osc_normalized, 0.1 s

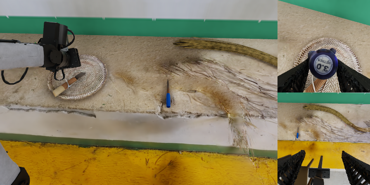R 276 -358 320, 49 2 -87, 1 -100 -1, 94. L 478 321 76, 64 20 -74, 31 -95 1, 61. Camera -46 -13 622, 58 7 -81, 7 -100 -3

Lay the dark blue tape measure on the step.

[0.000, 0.000, 0.000, 0.000, 0.000, 0.000, -1.00, -0.001, 0.002, -0.010, 0.000, 0.000, 0.000, -0.18]
